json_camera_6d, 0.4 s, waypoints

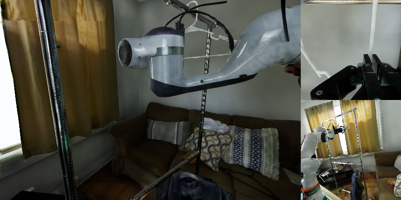R 125 -205 594, 57 -23 79, 4 97 25, 6. Camera 1054, 2 -98 -21
{"arm": {"position": [0.125, -0.205, 0.594], "rotation": [0.817, 0.114, -0.565, 0.040, 0.967, 0.253], "gripper": 0.006}}

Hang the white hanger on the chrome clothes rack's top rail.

{"arm": {"position": [0.120, -0.191, 0.603], "rotation": [0.821, 0.122, -0.557, 0.026, 0.968, 0.250], "gripper": 0.000}}
